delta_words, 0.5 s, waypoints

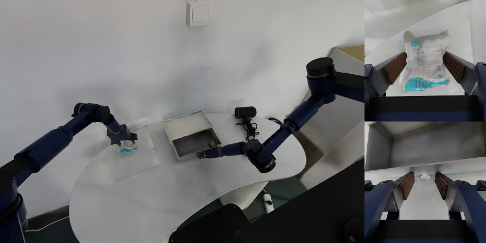R 104 762 489, -41 81 42, 89 27 36, 40. L -293 757 559, -2 95 31, 98 -5 22, 66. Camera 799, 0 73 69, 100 0 0

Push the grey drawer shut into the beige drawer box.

R left 11 up 2 away 30 cw 1 open 1 L left 2 down 20 tipaway 0 close 6
